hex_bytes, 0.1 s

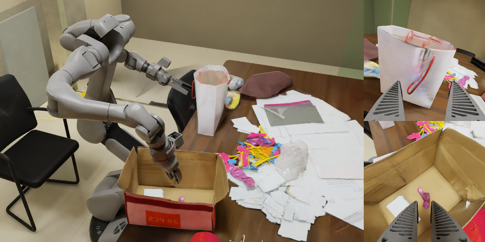R -26 1080 1175, 23 94 27, 75 0 -67, 32. L 34 1050 1825, 88 36 -31, -20 -30 -93, 119. Camera 1265, 0 56 83, 100 0 0

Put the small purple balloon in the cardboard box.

7D07F98317FA7E9821B65800800800800800800028
